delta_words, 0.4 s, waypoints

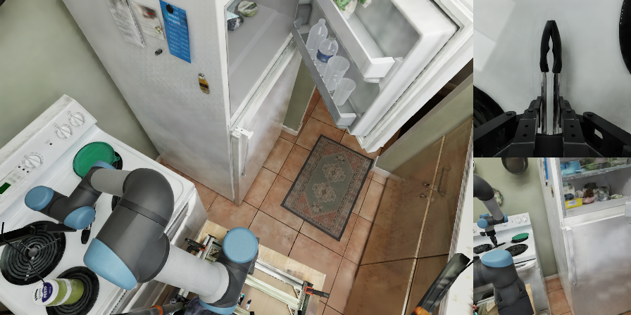R -611 1025 236, 0 100 0, -100 0 -4, 18. Camera 1074, 0 89 45, 100 0 0

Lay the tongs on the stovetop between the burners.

R left 3 down 5 near 5 tipaway 0 close 18
